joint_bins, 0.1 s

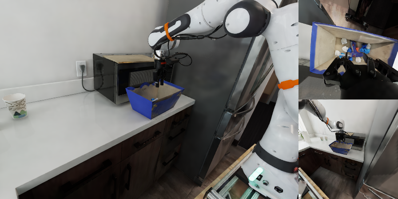R joints 27 32 -28 -90 12 109 -27, 643 40 182, -16 -6 -99, -39 92 1, 64. Camera -27 661 496, 70 -57 -43, -58 -80 13

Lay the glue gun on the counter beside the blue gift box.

128 129 128 128 128 128 129 185
